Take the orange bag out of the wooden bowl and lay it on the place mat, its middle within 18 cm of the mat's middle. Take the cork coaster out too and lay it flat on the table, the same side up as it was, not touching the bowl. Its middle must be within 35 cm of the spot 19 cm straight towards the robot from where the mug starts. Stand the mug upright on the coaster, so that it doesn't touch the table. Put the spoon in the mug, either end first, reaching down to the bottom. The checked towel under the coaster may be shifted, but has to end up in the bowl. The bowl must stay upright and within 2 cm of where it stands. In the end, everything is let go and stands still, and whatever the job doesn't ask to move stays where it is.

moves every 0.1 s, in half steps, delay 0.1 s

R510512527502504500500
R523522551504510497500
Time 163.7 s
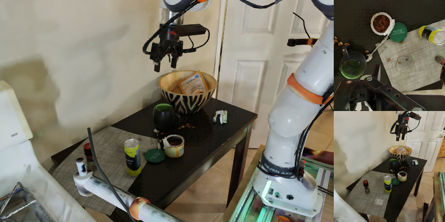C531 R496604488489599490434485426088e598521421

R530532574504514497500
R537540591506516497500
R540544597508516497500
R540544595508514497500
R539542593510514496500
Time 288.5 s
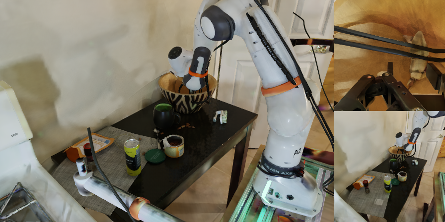C531 R536673580534581548503551414053e550547467

hold
R496466503490506512500
R491434508479514522500
R486402512468520529500
R484376515463520534500
R485374521463520536500
R484384525464520538500
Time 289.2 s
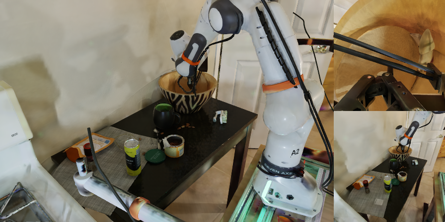C531 R535662583528590534488539409053e557544469

R484408537465518536500
R484428549465516534500
R485450559470514529500
R486470563476512526500
R484486563479510522500
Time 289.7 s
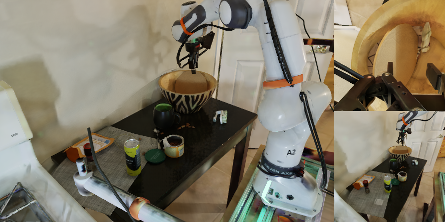C531 R535644590513598513471517406053e565544473

R484496553483508519500
R485502547486506516506
R488502540488504514506
R491502534490502512500
R493502532492502511500
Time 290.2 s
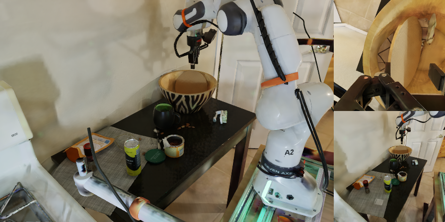C531 R535643598506600504465506406060e566552482

R495500529492502511500
R494500527492502511500
R496500525492502511500
R495500519494502511500
R494500513496502511500
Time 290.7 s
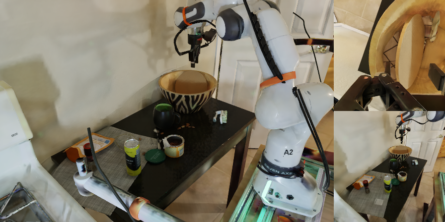C531 R535643602504600501464502407060e566557487

R491500508497500509500
R490500504497500509500
R490498502497500509500
R492498501497500509500
R496498503497500507500
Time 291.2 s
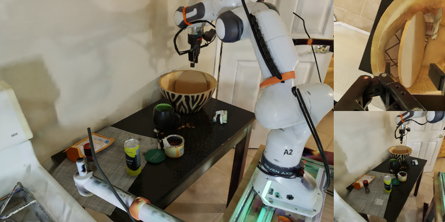C531 R535643603502600500463501407060e566559488

hold
hold
hold
hold
hold
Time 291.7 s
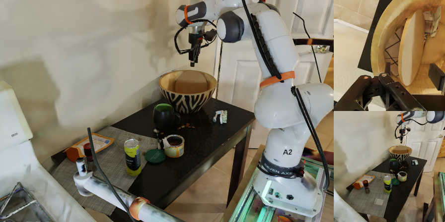C531 R535643604499600499463499407060e567560489

hold
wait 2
R502530498500500500490
R500560498498500500490
R500560498498500500494
R500570502498500502494
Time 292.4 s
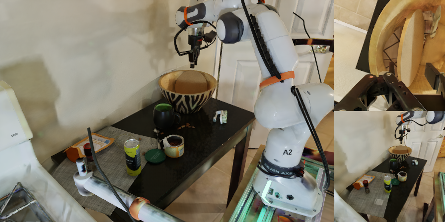C531 R534646603500600497463497407049e567561490

R499570506498500502494
R497560505499500504495
R495552505
R489522494497500507492
R483496481493500509492
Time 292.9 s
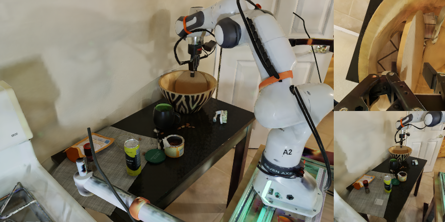C531 R534658601500600493463493407042e567566492

R481478471489500510485
R483470460485500510491
R485470458487500508486
R489470457489500506493
R492476463492500503490
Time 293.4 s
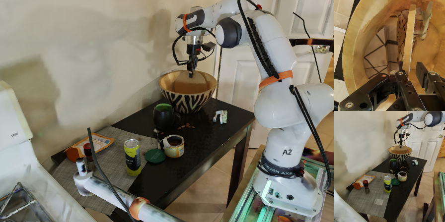C531 R531657596495599486464485408021e567566492

R495480466
R500484474496500503481
R502488477498502502486
R505490479498502500487
R507492483500502500492
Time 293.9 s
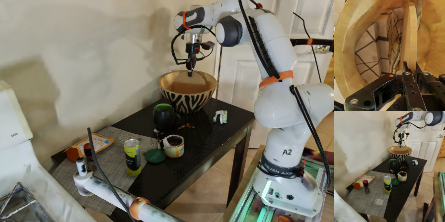C531 R529655594494598483464482408008e567565492

R508494485500502500492
R508492485500502500492
R506494487
R506498489
R505504493
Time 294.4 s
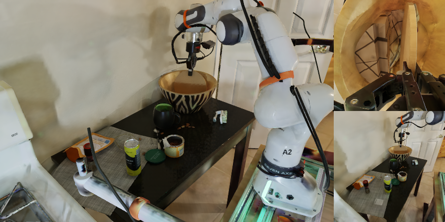C531 R529653592493598483464482408008e567563491

R502510498
R500486500504500499492
R499460504506500497492
R500428500510500496492
R502406498511500494492
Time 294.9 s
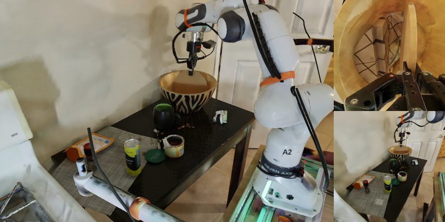C531 R530651592493598484464483408008e568559489

R506392485511500492492
R512388472509500490492
R516386459507502491492
R520384450504502489492
R524380445502502489492
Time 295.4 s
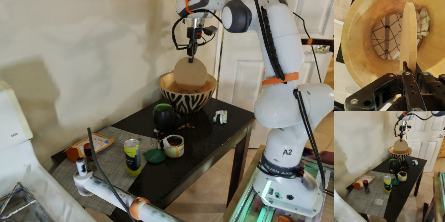C531 R529631590492599492465489407008e570549481

R525378443502502488492
R522414458500502490492
R518452473498504490492
R516486487498504490492
R515504495496504490492
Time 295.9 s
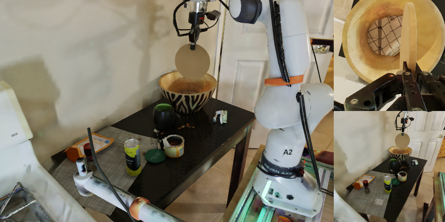C531 R530613582493600494465492407008e573540472

R514508500496504490492
R511502504498502490492
R507498505499502492492
R503496506
R499496508
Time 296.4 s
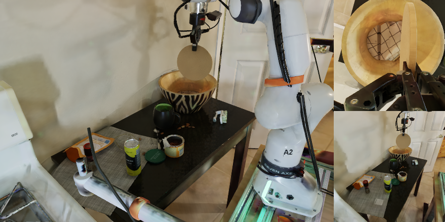C531 R532614581496600493464492407008e572540472

R498498511
R498500511
R499502508
R499502504
hold
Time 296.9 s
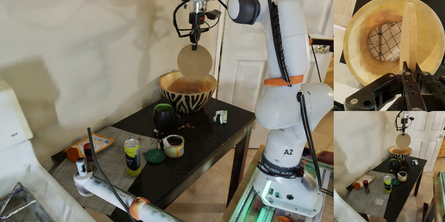C531 R532614582497600493463492407008e571540473

hold
hold
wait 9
R493494469495508507492
R486490437488514512492
R483490436488516512492
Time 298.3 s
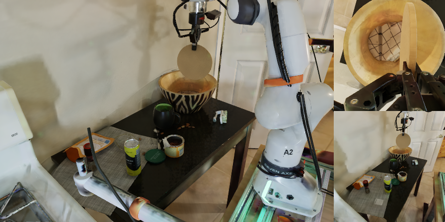C531 R532614582497600492462491408008e572540473

R482488426484520517492
R482490424483522519492
R484500417480526524492
R490510414478528524492
R497522409478528524492
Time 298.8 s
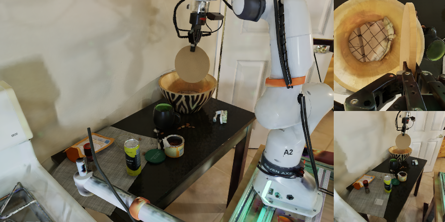C531 R529613571487598483453479414008e574536468

R502530402478528524492
R506538400479528522492
R508542399483528521492
R507538418489524518492
R509542421493524517492
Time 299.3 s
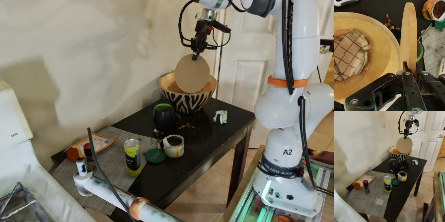C531 R530619555473592471445461426008e579531461

R511544421493524517492
R515548419493524517492
R519552418493524517492
R521554418493524517492
R520552424495522517492
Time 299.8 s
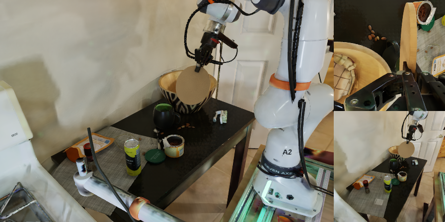C531 R533628540463587466440450437008e583527453

R520552424493524517492
R522552425493524519492
R519540442497522517492
R521542442497522517492
R521542440495524517492
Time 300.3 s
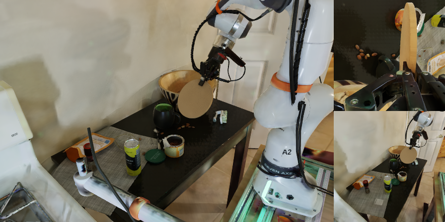C531 R536638526452580463438440450008e586525448

R516536449496520515492
R520542446495522517492
R520548446495524517492
R518540459496522515492
R518548463498520512492
